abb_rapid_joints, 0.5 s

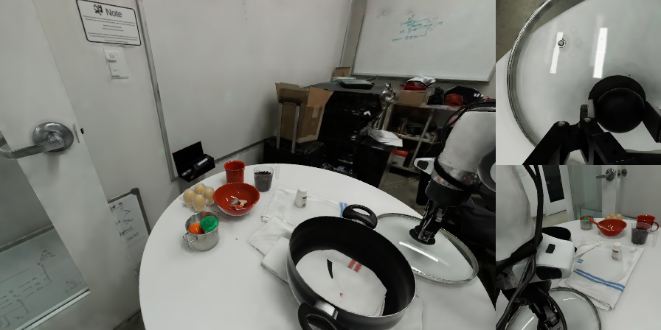R joints -31 37 -1 -144 -9 182 -21, 365 -210 52, 0 0 -100, 4 100 0, 46. Camera 515 431 480, 51 -72 -46, -81 -58 1
MoveAbsJ [-30.6,37.2,-1.4,-143.9,-9.0,181.9,-20.7], vmax, fine, tool0;
g_MoveTo 46.5;

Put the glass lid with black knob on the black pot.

MoveAbsJ [-34.3,10.4,5.9,-152.2,-5.8,163.2,-21.0], vmax, fine, tool0;
g_MoveTo 5.5;
